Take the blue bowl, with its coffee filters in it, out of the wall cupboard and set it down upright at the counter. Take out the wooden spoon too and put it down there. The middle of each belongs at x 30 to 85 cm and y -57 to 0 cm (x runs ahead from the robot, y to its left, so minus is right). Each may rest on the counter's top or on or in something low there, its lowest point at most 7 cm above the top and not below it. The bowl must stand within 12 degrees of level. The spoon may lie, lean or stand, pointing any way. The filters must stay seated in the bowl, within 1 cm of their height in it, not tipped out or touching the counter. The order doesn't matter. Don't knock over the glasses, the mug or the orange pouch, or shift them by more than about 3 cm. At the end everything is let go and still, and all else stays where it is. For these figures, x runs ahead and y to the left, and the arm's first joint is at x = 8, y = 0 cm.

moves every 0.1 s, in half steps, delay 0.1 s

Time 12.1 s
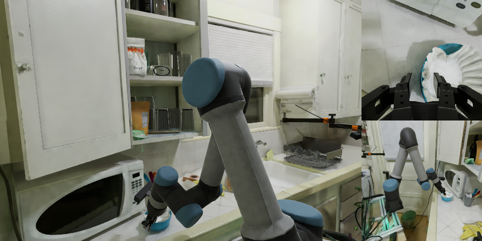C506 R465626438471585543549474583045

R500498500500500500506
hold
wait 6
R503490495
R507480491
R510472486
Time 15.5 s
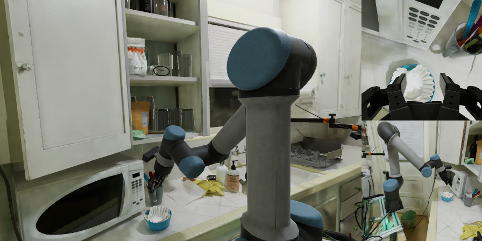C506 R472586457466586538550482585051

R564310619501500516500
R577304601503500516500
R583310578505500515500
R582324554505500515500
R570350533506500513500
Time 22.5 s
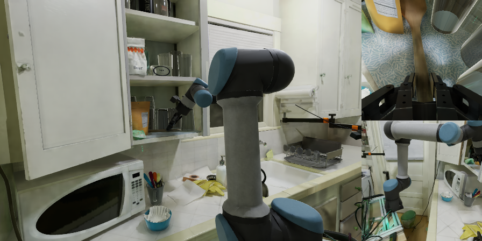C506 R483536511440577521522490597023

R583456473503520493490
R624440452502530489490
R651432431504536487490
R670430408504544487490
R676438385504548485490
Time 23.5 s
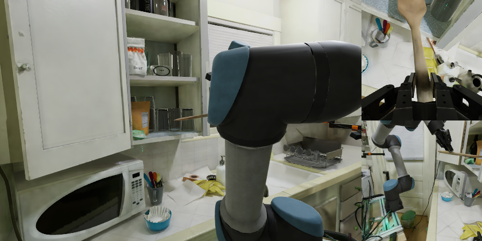C506 R545513465483583553573474563023

R572528371502544488490
R554532392500538490490
R536530421499530494490
R521524452497518496490
R511514480498508498490
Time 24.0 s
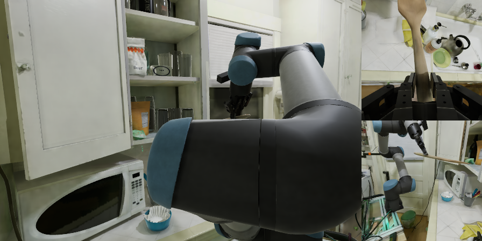C506 R557518443505582556585467541023

R505510495
R502508502
R500508502
R500506502
R502508500
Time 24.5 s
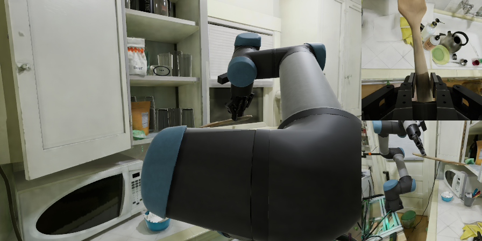C506 R557518442505582556585467540023

R502506500
R500504500
hold
hold
hold
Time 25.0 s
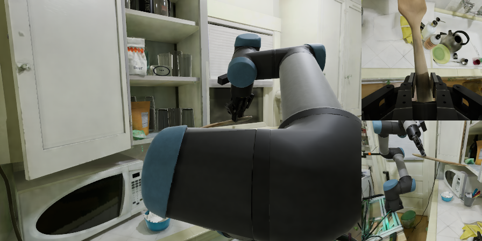C506 R557519442505583556585467540023

R501504506498498500490
R505516521496492501490
R509534545492484501490
R513552567488476500490
R516572585484468501490
R516594597482460503490
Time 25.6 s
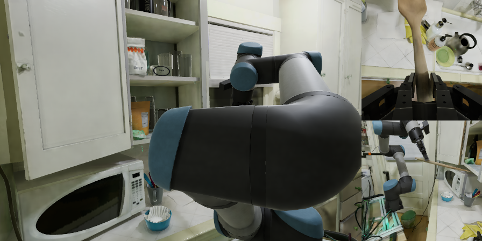C506 R559527453498587550579471554023

R514614601483454505490
R510632602483450509490
R507648596485448510490
R502662587488446512490
R496672574490446514490
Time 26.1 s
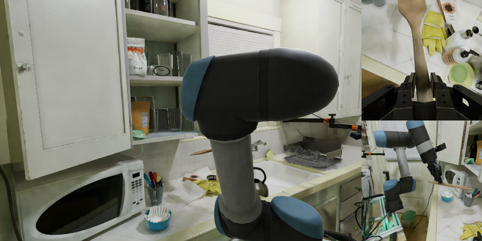C506 R562558475476591533553484583023

R487676559493446517490
R480676542495448521490
R474670526498450523490
R469660511500456522490
R465646499503460522490
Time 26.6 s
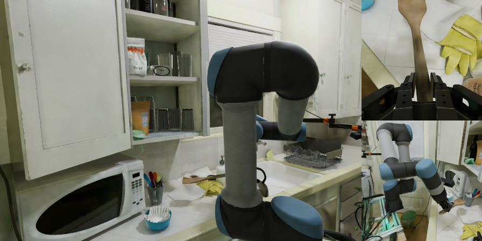C506 R557598484451586515517493598023

R466628491505466519490
R468610487505472517490
R471586484503478516490
R477564485504484514490
R486538490503490508490
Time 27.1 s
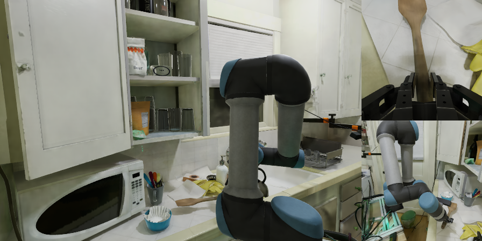C506 R550622481438578505496490599023

R493516497
R498504500
hold
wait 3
R500512500
R500524500
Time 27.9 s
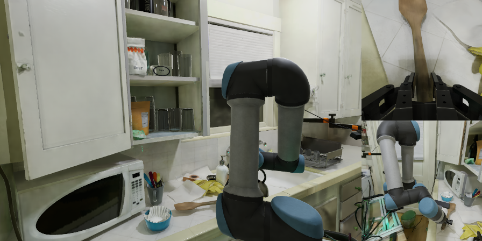C506 R550624481437577505495490599023

R500524500
R498518500
R498512500
R498510498500500500521
R500504498500500500521
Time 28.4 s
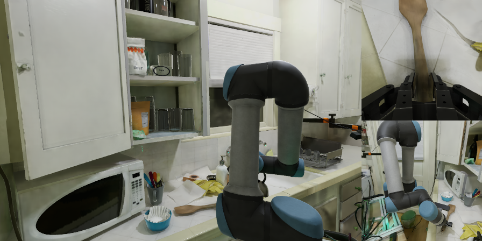C506 R550628481437577505495489599023

R500500498500500500521
R500500500498500500513
hold
hold
hold
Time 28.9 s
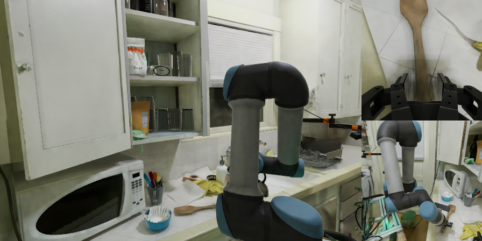C506 R549628481437577505495490599044

hold
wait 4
R504488499502500500520
R508476499502500500520
R512468500500500500519
R512468500500500500506
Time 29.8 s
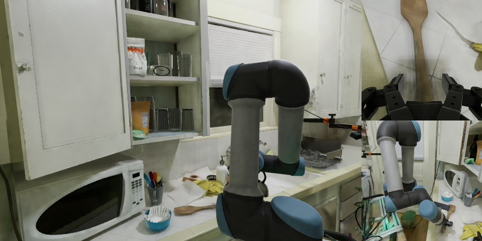C506 R550625480437577505495490599064

R512468500
R510472500
R510472500
R512470502
R512468502
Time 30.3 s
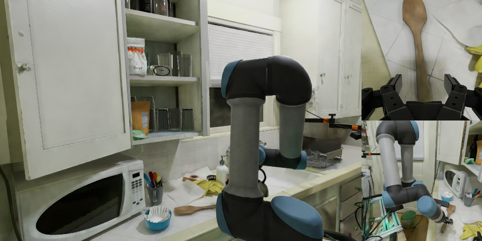C506 R553619480437577505495490599063

R512468502
R512468500
R512470500
R509482503
R505492503
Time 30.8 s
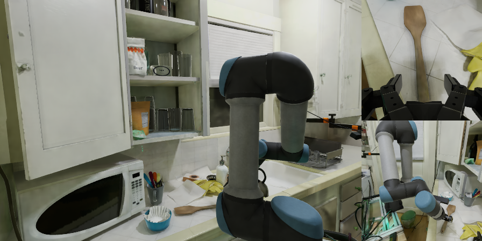C506 R555613480437577505495490599063

hold
hold
hold
hold
hold
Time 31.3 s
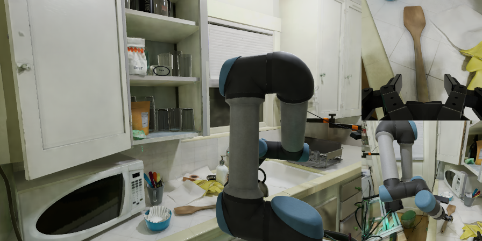C506 R555613480437577505495490599063

hold
hold
hold
hold
hold
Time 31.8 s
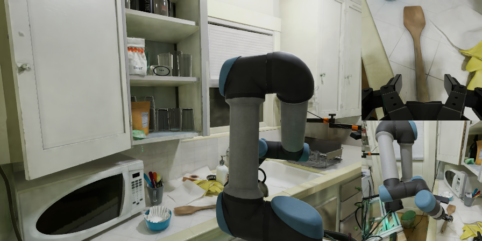C506 R555613480437577505495490599063

hold
hold
hold
hold
hold
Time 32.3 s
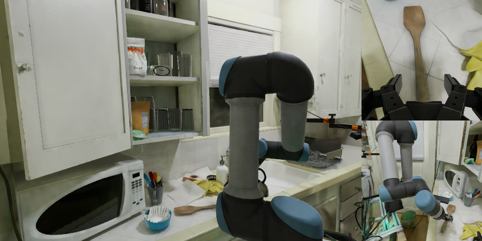C506 R555613480437577505495490599063

done
